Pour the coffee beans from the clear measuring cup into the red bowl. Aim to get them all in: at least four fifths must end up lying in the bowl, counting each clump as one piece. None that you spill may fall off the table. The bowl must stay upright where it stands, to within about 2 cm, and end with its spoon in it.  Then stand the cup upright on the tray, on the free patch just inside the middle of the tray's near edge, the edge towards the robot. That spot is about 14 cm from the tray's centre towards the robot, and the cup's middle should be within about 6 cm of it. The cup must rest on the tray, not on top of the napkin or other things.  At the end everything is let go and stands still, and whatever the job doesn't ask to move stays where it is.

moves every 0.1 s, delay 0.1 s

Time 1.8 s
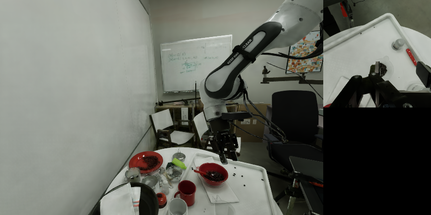C514 R560588360510586450412485456056e627454337

R488531524491511492500
R491524519493509493500
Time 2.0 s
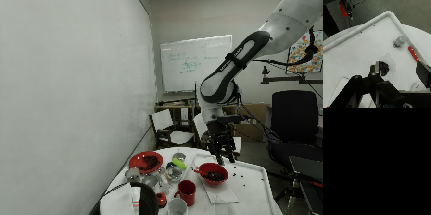C514 R559592363511584447409487460056e623458340

R491527520492509493500
R490529520492509492500
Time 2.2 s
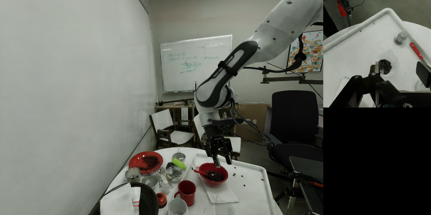C514 R558597366511583445408488463056e619462344

R488532523491510491500
R490525518493509493500
